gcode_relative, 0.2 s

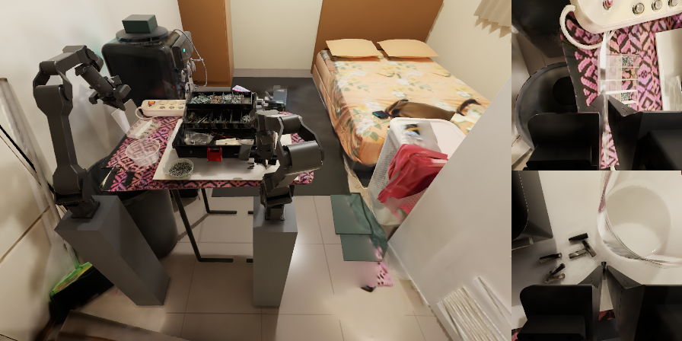R 187 -286 12, 25 -7 -96, -20 -98 2, 4. L 450 331 92, 13 -32 -94, -23 -93 28, 1. Camera -462 -249 628, 71 0 -70, 1 -100 0

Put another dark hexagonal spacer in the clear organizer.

T1 G91 G1 X-2.6 Y0.6 Z5.2 A0.0 B0.0 C0.0 S0.0
T2 G91 G1 X0.0 Y0.0 Z0.0 A0.0 B0.0 C0.0 S0.0
